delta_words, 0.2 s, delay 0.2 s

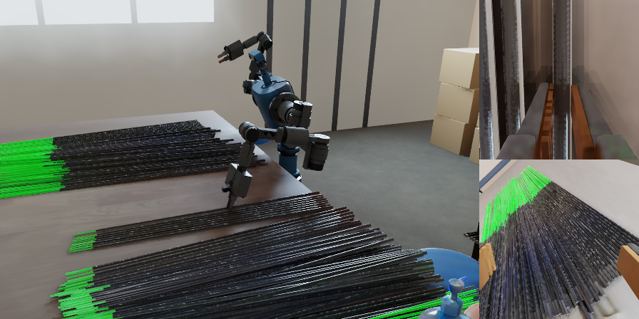R -118 340 2732, -87 45 -21, 6 51 86, 68. L -37 751 1539, -29 95 -11, -35 0 94, 9. Base. Camera 770, 0 34 94, 100 0 0

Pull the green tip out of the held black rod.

R right 0 tipaway 0 L up 23 away 1 tipaway 0 close 9 B500500500
